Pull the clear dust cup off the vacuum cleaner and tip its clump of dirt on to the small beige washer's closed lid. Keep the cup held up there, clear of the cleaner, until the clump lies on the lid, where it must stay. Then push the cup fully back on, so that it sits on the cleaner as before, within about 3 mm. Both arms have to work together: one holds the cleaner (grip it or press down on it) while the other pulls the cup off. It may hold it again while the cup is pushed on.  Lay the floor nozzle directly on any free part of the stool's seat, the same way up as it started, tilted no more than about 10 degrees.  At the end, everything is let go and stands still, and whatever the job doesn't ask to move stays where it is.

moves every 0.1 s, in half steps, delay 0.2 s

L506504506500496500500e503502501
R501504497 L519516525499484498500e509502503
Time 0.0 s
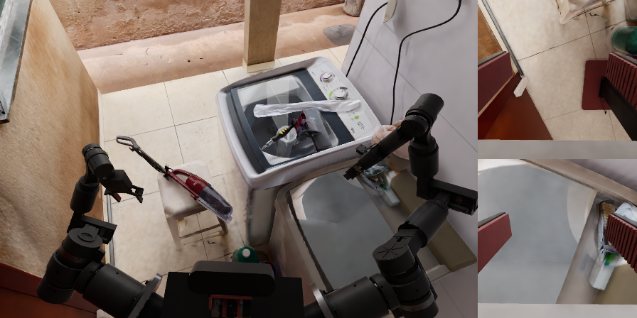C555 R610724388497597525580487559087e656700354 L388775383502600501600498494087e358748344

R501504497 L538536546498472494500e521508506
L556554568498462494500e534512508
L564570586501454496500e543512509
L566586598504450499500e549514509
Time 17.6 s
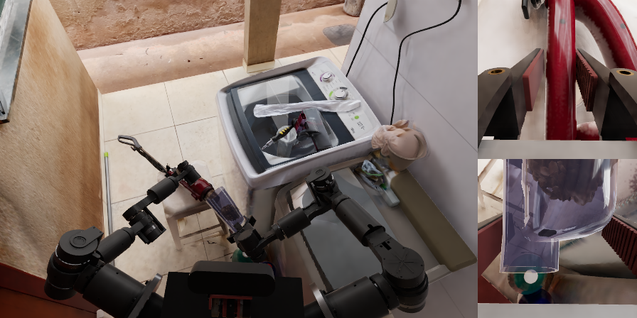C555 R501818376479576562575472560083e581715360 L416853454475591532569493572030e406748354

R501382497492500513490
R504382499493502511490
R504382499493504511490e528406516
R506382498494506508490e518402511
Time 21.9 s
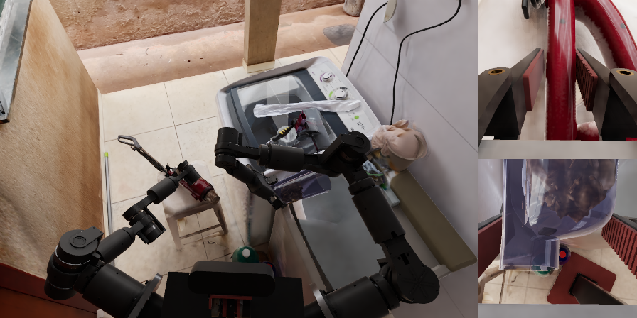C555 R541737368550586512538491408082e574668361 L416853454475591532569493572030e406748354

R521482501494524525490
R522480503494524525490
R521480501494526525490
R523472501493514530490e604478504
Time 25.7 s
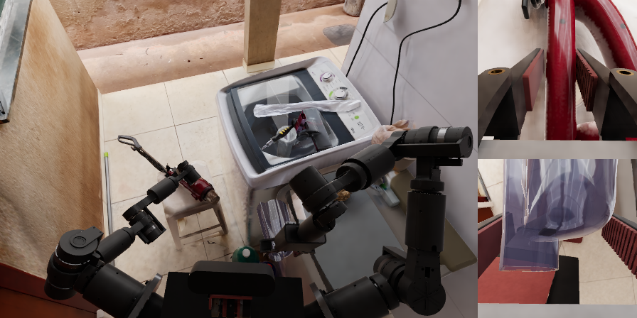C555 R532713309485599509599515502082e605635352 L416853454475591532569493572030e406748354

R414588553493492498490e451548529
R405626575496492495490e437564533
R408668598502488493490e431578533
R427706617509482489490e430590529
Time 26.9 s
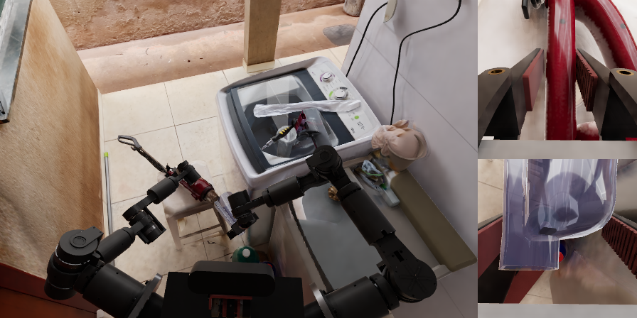C555 R508814369499595532578481560082e571680362 L416853454475591532569493572030e406748354

R507550521510478491490e482532489
R502520506503492497490e492514496
R501504502
hold
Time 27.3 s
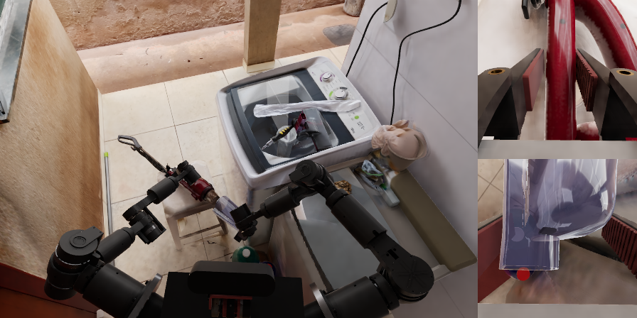C555 R511830377499591541559468574082e566690359 L416853454475591532569493572030e406748354

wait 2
R492500509503500501490
R483502518
R480502521503500503490
R479502519e509518503
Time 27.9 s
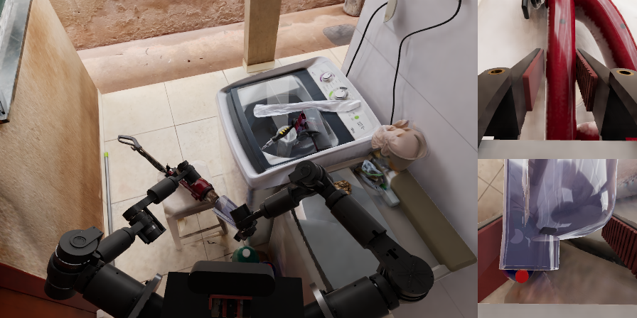C555 R510830377498591542558467574082e565691359 L416853454475591532569493572030e406748354

R482502521501500504490e512520504
R481504519502502506490
R482502523
R484502516503500501490
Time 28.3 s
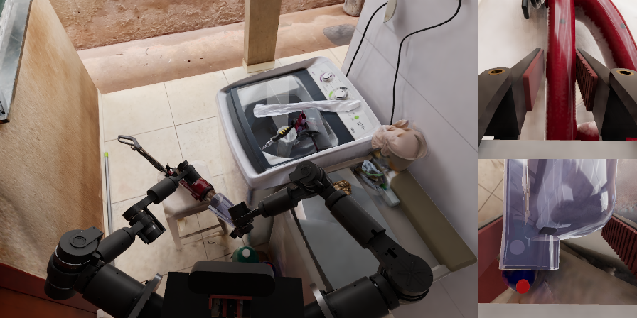C555 R505831382495590543559468574082e566694359 L416853454475591532569493572030e406748354

R483506514
R482508516501498502490e509524501
R483508520e511528501
R485510520
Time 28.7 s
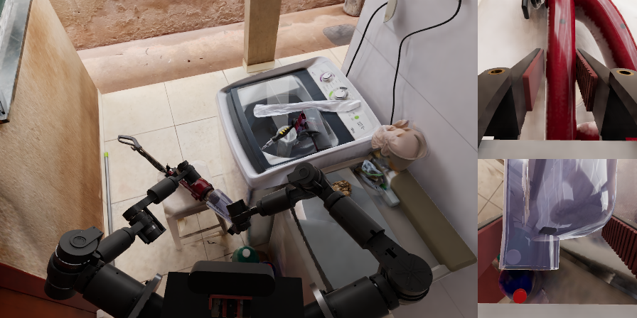C555 R502831386495589545559467573082e565695359 L416853454475591532569493572030e406748354

R483510520
R482510521501502502490
R481510519
R486508515
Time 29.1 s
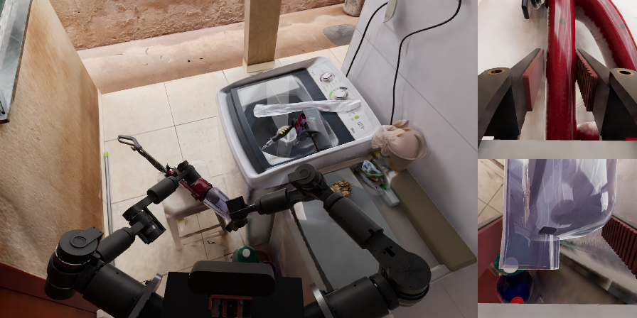C555 R498833391494589545558467574082e565700358 L416853454475591532569493572030e406748354

R491504518e508522499
R491500524e513522502
R492502526
R497502516
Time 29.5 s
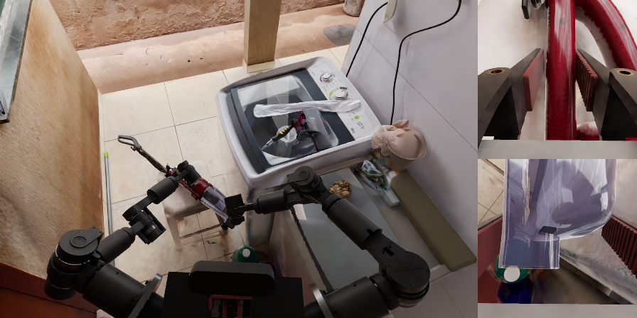C555 R494834394493589545558467574082e565704357 L416853455475591532569493572030e406748354

R492502515
R488504521
R485504507
R485502492e498516494
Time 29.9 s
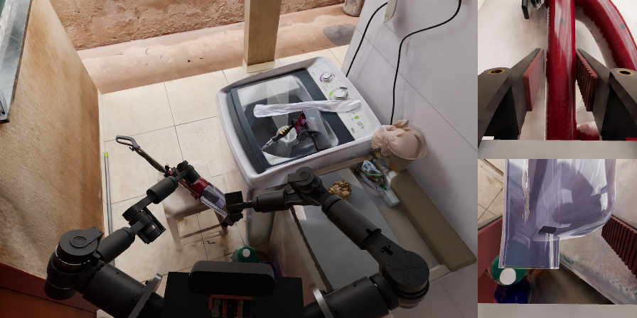C555 R494835397494589544557467575082e564706356 L414853455474591533567492574030e406748355

R482500491e500516494 L504500499
R484502490 L506500498
R489502493
R499500504
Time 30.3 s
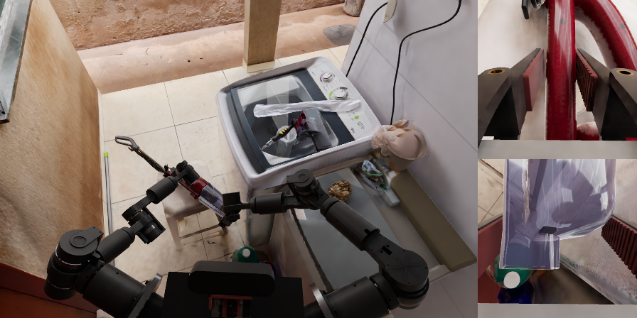C555 R491836396494589545559467574082e563709355 L414853455474591533568493573030e406748355

R504500511
R504500511
R506500513e519510506
R506498513e519512506
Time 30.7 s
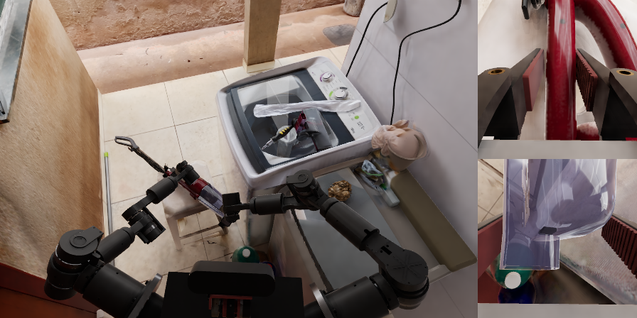C555 R491836396494589544559467574082e563710354 L413853455473591532567494574030e406748355

R506500511
R504500511
R504498511
R501498508
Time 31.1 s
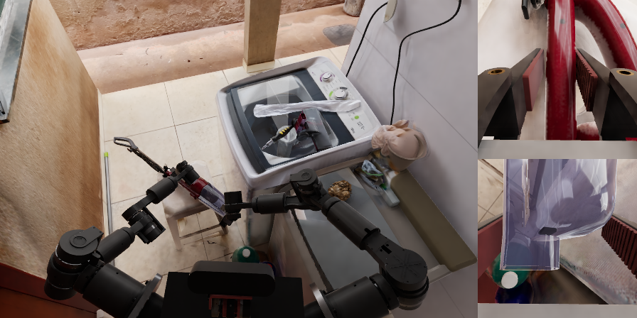C555 R492837398493590544558467575082e565711355 L413853455473591532566493574030e406748355

R497500503
R494500502501502504490
R495498504e508510499
R495498504e506512498
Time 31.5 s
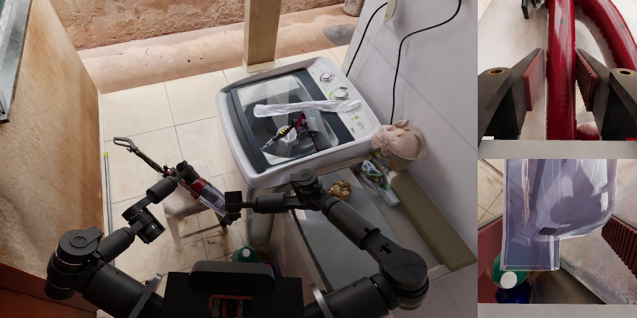C555 R492837398493590544558468575082e566712355 L414853455474591532566493575030e406748355

R494500502
R494500502
R492498502 L504500499
R492498502
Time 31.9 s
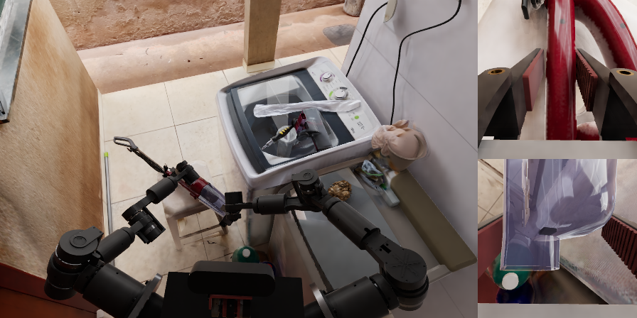C555 R492837397493589544559468574082e566713355 L413853455473591532567493574030e406748355

R494498502 L504500499
R495498504 L506500498
R494498506e503514497 L506500500
R492498507e505516496 L506500500
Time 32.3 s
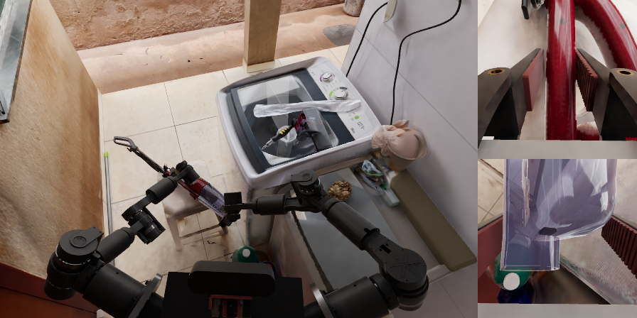C555 R491837397493589544559468574082e566714354 L413853455473591532567493574030e405748355

R492500509503500501490 L506500500
R494498508 L508500499
R496496506 L508500499
R496496506 L508500498
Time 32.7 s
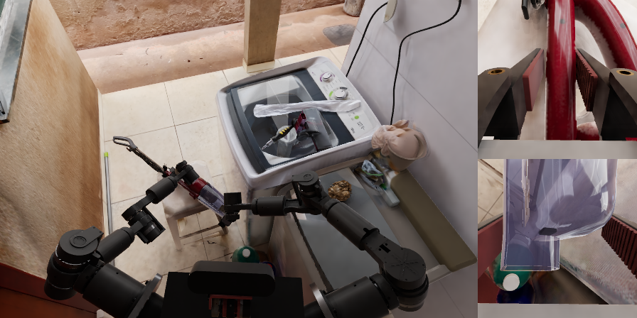C555 R491838397494589544558467574082e566716354 L412853455473591532567494574030e405748355

R496498506 L508500498
R496498506 L508502499
R496496506 L510502499
R496496506 L510500499
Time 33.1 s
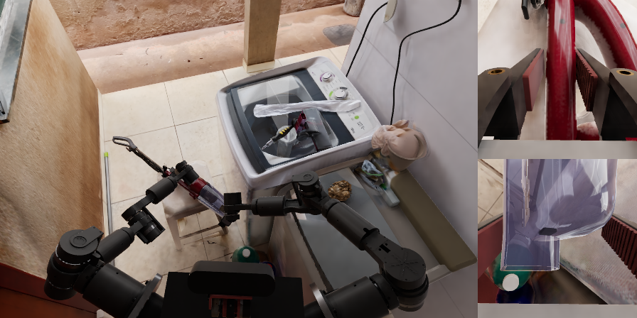C555 R491838397494589545558467574082e566716354 L412853455473591532567494574030e405748355

R496496506 L508500499
R496496506 L508500498
R496498501 L508500498
R498498501 L508502499
R498496501 L510502499
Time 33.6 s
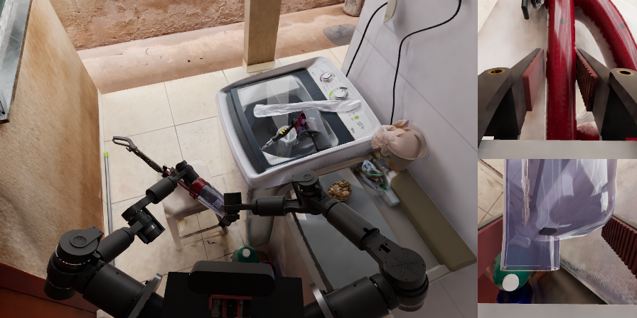C555 R491838398494589545558467574082e566716354 L412853455473591532567494574030e405748355

R498496501 L510500499
R497496499501498502490 L508500499
R499498498e512508504 L506500500
R500498500 L506500500
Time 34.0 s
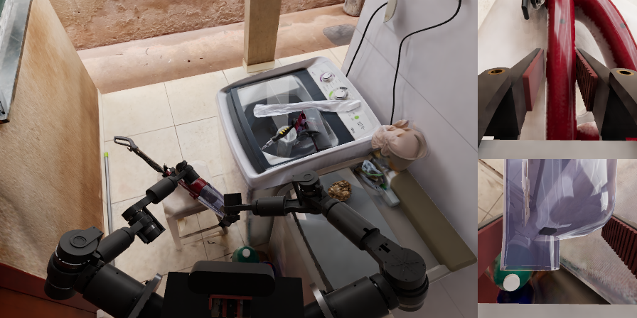C555 R491837397493589545559467574082e567716354 L413853455473591532567494574030e405748355

R499498498 L506500500
R499498498 L506498500
R501498497 L506500500
R501498497 L504500501
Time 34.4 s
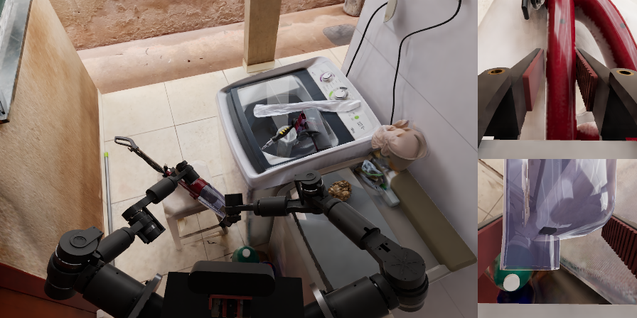C555 R491837397492589545559467574082e568717355 L413853455473591532568494573030e406748355

R501500496 L504498501
R501500496
Re511508501
Re509508501
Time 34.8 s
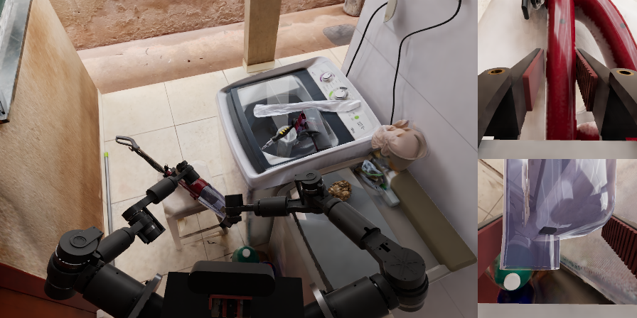C555 R491837396492589545559467574082e569717355 L414853454474591532568494573030e406748355

hold
hold
hold
hold
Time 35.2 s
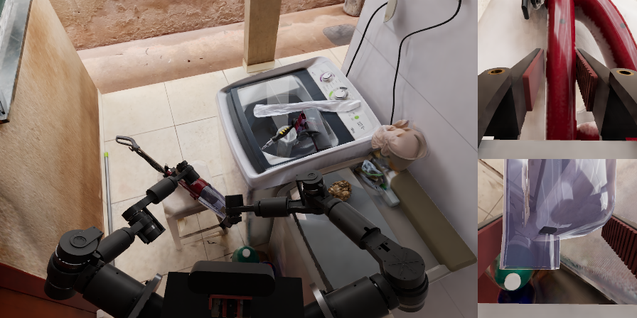C555 R491837396492589545559467574082e569718355 L414853454474591532568494573030e406748354

hold
R502500499
R503500497
R503500497
R503500497
R505502496
R505502496500498500490
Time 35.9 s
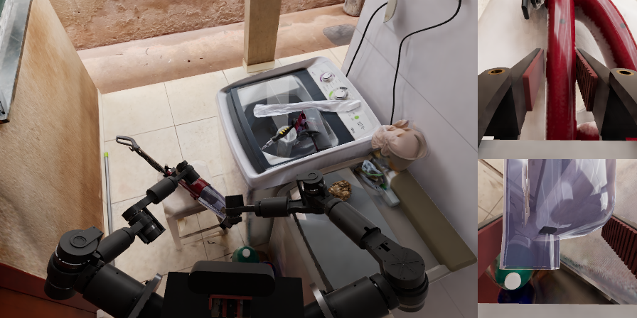C555 R491837395492589545558468574082e570717355 L414853454474591532568494573030e406748354

hold
hold
hold
hold
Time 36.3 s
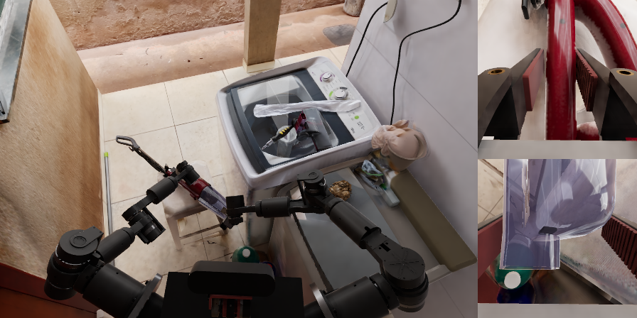C555 R492837395491589545558467575082e570717355 L414853454474591532568494573030e406748354

hold
R499500503
R495500504
R495502504503500501490
R497502503
R497500503
R497500503
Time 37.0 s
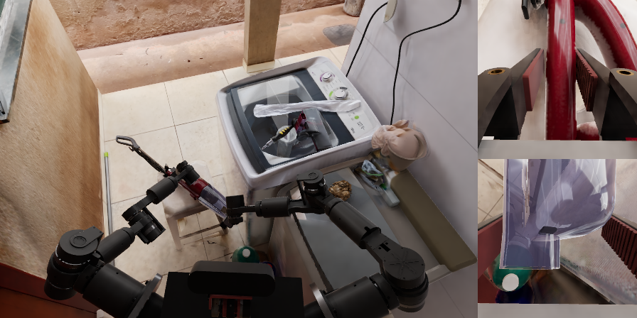C555 R492837396491588546558467574082e570718355 L414853454474591532568494573030e406748354

R497500503
R495502504501502502490
R495502504e505512496
R495500504e505512496
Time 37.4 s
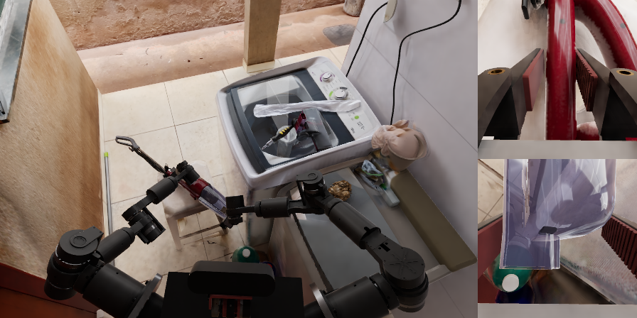C555 R492838396491588546559467574082e570718355 L414853454474591532568494573030e406748354

R495500504
R493500504
R493500504503498501490
R493500504
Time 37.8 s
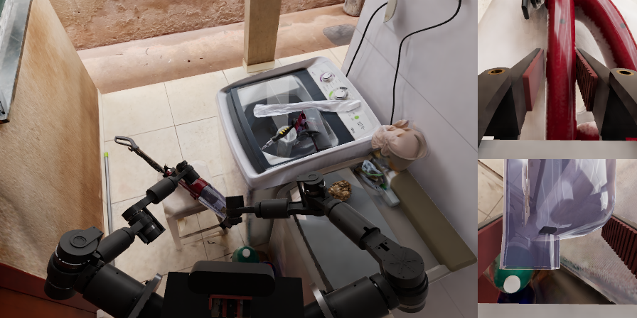C555 R491838396492588546559467573082e570720354 L414853455473591532567494574030e406748354

R493500504
R493498504
R495498504 L504502499
R495498504 L504502499
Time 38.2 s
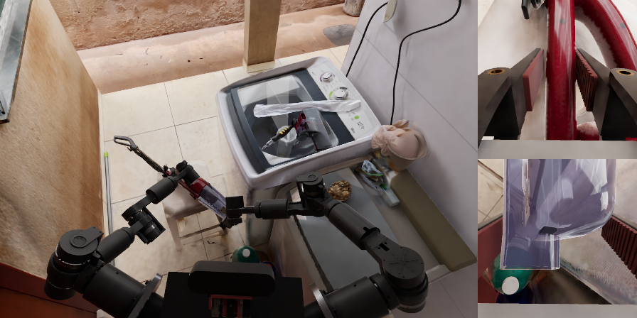C555 R491839397491588547559467574082e570720354 L413853455473591532567493574030e405748355

R497498503 L504502499
L504502499
hold
hold
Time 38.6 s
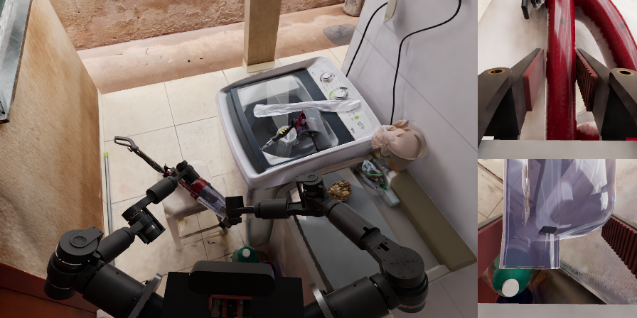C555 R490838397491588547559467574082e569720354 L414853455474591532567493574030e406748355

R499500503
R497500503
R497500503
R499498503
R500498500
R501498497
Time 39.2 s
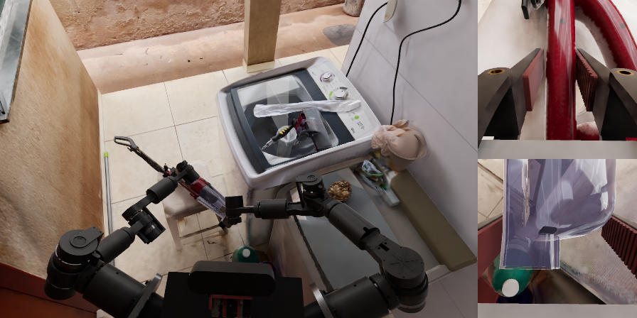C555 R490838397491588547559467574082e569720353 L414853455474591532567493574030e406748355

Re514506504
R501498497e513508502
R503500497
R503500497
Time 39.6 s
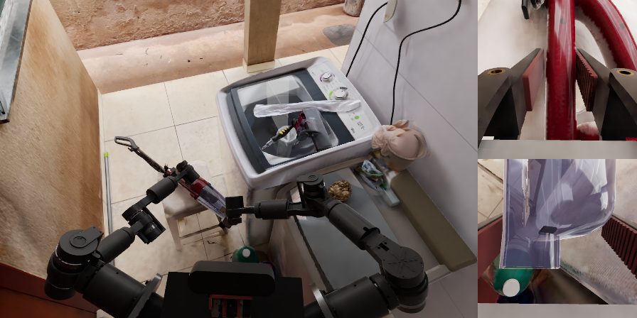C555 R490838397490588547559467574082e570721354 L414853455474591532567493574030e406748355

R503498497
R505498496
R505498496
R503500497
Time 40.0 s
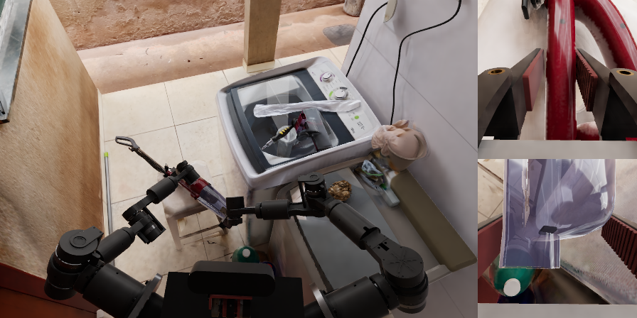C555 R490838396490588547559467574082e571721354 L414853455474591532568493573030e406748355

hold
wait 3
R496500501
R493502504
R495502504501500502514
